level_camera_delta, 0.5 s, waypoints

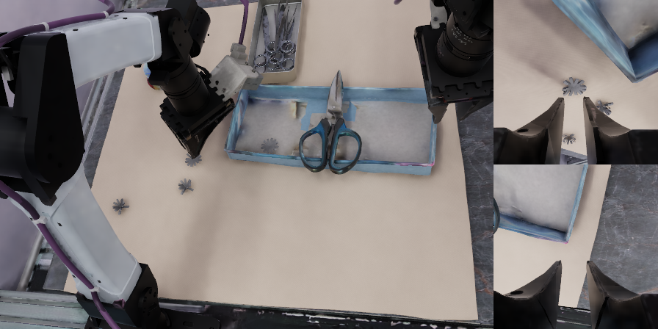R 129 574 397, -7 95 30, 100 7 2, 28. L -250 666 458, 1 100 4, 58 3 -82, 18. Camera 703, -20 84 51, 97 23 0

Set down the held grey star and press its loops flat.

R500500500500500500500 L500500500500500500501
